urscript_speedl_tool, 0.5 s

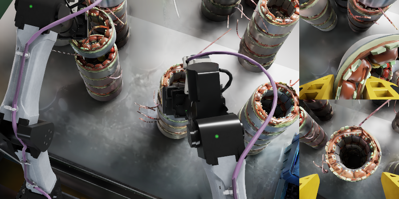R 88 756 331, -10 76 65, 100 6 8, 74. L -193 779 516, 0 90 43, 100 1 -2, 29. Camera 1100, 0 92 38, 100 0 0

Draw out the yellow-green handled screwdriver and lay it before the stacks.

speedl(in_tool([0.027, -0.042, 0.016, 0.05, 0.06, -0.07]), a=5) # right
rq_move(56) # right
speedl(in_tool([-0.022, -0.024, -0.011, 0.00, -0.01, -0.03]), a=5) # left
rq_move(255) # left
